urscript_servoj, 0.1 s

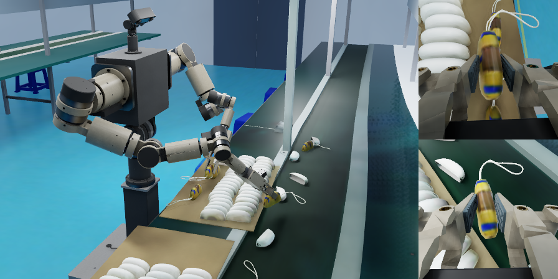R joints 156 -106 74 33 33 -60 141, 633 -144 78, 43 58 -69, 83 -56 4, 24. L joints -122 -97 156 -90 -45 74 13, 339 -3 76, -11 -61 -78, -99 -1 15, 27. Camera 948 -1674 861, -32 88 -34, 94 34 0
servoj([2.7261, -1.8556, 1.2970, 0.5703, 0.5797, -1.0526, 2.4603]) # right
rq_move(175) # right
servoj([-2.1378, -1.6911, 2.7287, -1.5777, -0.7921, 1.2881, 0.2232]) # left
rq_move(164) # left

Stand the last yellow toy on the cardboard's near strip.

rq_move(255) # right
servoj([-2.1118, -1.6779, 2.7444, -1.5643, -0.8412, 1.2990, 0.2898]) # left
rq_move(255) # left
